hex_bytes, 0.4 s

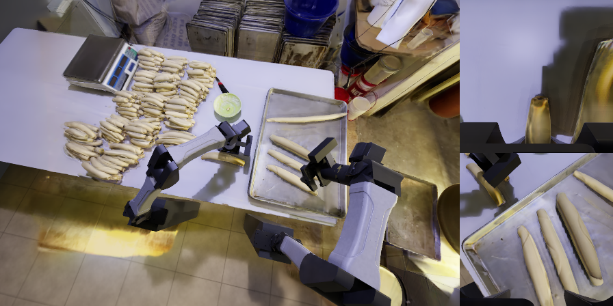R 300 601 111, -35 85 39, 77 2 64, 74. L -48 764 293, 2 98 18, -18 18 -97, 31. Camera 794, -1 95 31, 100 1 0

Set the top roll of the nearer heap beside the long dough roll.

80080080080080080000080580480A8008008009C2
